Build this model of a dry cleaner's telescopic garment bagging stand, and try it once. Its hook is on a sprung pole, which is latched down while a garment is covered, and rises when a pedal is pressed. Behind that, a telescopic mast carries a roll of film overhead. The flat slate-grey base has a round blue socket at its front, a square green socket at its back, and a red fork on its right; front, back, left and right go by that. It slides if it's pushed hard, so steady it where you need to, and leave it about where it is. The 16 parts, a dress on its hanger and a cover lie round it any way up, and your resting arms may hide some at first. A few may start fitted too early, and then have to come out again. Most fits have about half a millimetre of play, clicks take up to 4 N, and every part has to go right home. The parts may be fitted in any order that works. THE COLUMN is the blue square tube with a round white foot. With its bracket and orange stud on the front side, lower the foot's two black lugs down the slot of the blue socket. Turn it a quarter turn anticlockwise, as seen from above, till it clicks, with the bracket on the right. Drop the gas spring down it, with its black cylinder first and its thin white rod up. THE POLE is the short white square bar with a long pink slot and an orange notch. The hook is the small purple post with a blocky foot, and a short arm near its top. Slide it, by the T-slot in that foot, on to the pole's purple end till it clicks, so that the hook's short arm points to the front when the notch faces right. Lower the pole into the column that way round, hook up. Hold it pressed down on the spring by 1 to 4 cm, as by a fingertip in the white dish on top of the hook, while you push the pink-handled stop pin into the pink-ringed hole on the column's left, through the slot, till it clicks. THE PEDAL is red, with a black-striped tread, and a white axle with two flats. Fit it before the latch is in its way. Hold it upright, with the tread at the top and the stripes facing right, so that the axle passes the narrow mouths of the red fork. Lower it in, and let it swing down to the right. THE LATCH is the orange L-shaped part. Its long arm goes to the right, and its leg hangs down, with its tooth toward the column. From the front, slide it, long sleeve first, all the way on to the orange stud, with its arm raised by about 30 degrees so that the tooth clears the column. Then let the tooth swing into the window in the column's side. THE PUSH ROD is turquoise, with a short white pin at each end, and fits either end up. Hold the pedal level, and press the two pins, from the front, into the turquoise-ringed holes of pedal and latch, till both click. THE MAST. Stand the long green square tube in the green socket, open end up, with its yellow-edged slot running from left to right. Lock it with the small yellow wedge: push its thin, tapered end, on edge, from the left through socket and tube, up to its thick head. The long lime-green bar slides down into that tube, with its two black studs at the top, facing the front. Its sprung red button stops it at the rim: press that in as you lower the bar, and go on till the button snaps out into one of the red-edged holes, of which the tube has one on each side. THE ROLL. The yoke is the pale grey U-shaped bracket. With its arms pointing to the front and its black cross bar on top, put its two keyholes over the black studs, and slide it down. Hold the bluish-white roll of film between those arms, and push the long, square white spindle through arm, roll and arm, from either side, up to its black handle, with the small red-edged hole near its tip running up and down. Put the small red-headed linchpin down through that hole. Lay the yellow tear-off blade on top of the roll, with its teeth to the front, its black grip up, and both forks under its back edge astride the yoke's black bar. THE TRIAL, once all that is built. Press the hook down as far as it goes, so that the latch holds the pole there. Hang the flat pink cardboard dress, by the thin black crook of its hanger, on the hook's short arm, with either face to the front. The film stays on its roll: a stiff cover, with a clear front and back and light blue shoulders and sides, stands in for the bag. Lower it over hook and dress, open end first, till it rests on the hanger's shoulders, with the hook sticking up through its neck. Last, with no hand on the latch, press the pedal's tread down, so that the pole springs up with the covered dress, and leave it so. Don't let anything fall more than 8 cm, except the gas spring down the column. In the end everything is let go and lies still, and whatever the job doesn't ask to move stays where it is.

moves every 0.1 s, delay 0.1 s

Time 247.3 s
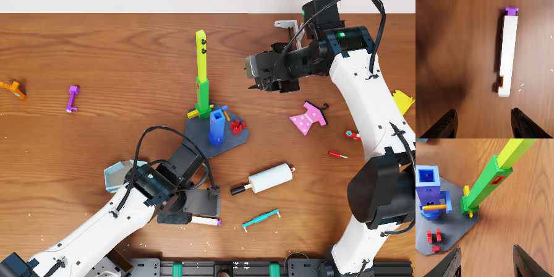C570 R520673346428569510479464591037 L485708280518598501494502400040

L497501497502501510500
L498500498501501508500
L498499498501500506500
L499497500501500504500
L500497499501500504500
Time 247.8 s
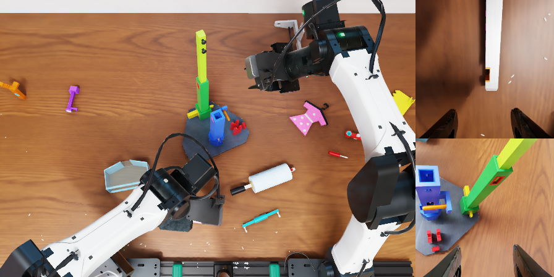C570 R520673346428569510479464591037 L484711276506600500490501400040

L499498498501501505500
L500498497501501506500
L500497500501500504500
L501496502
L501494504
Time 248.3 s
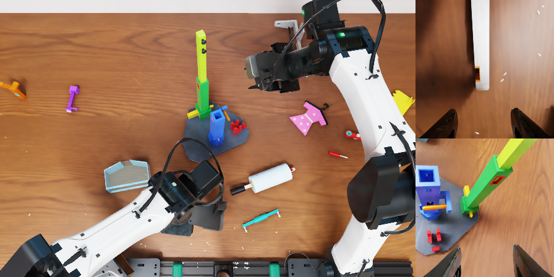C570 R520673346428569510479464591037 L483712274500600499488499401040

L502493504
L502494503
L502494503
L503494504
L504494504
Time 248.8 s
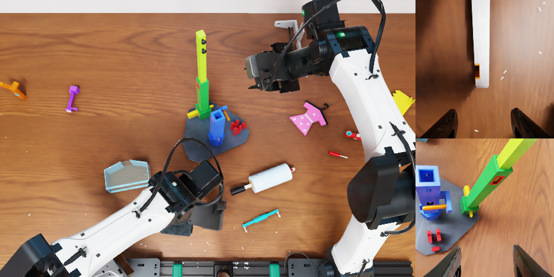C570 R520673346428569510479464591037 L483712275499600499489499401040

L503496503
L502498501
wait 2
L500503500
L500506500
L499514499
L498521498
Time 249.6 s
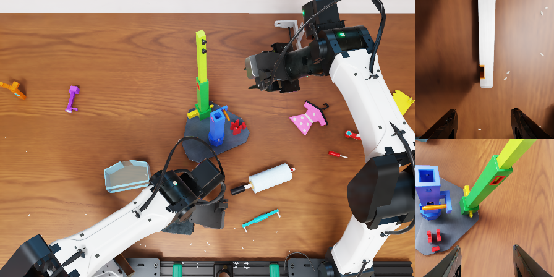C570 R520673346428569510479464591037 L484711276500600501489501401040

L495527495
L491528492497500503500
L491521492497500503500
L491519492497500503500
L492518493498500502500
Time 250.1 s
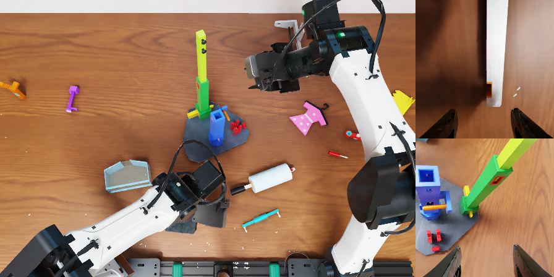C570 R520673346428569510479464591037 L485717277501600502489502401040

L492519492498500502500
L491516492498500503500
L491515492497500503500
L492516493498500503500
L491516493498500502500
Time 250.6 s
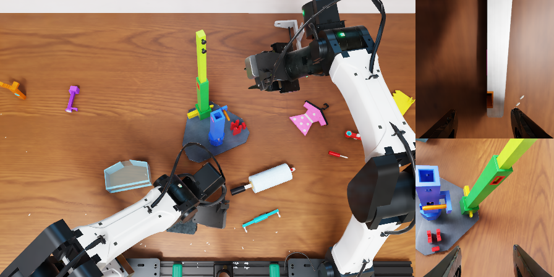C570 R520673346428569510479464591037 L485720277502600502489502401040

L491515492498500502500
L491514492497500503500
L491512492497500503500
L491510493497500502500
L492509493
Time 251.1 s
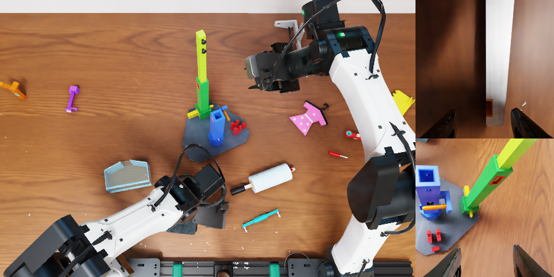C570 R520673346428569510479464591037 L485722276501600502489502401040

L492509493
L492509493
L494506494
L497504497
L499502498
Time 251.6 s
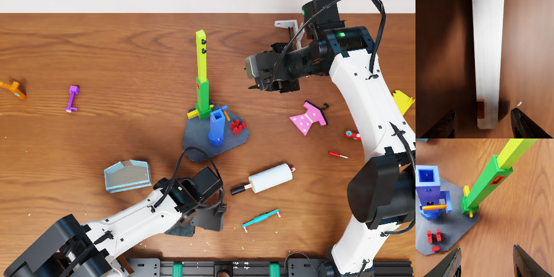C570 R520673346428569510479464591037 L483724275500600501489500401040

L500501498
hold
hold
L500500500500500500460
L500500500500500500460
